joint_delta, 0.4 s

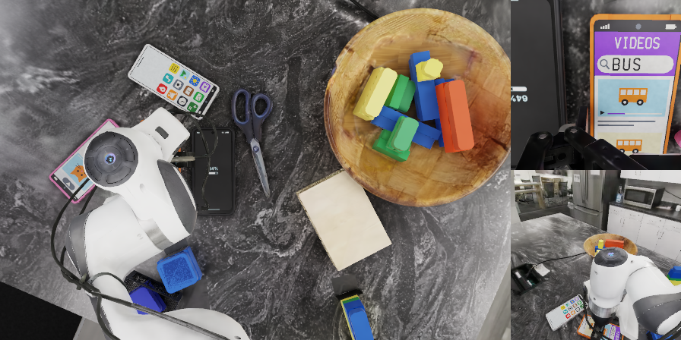R joints 26 19 14 -116 -6 136 28, 463 383 11, 0 1 -100, -25 97 1, 88. Camera 499 204 972, -1 -1 -100, 25 -97 0

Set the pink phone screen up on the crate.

R540498499552502442685501
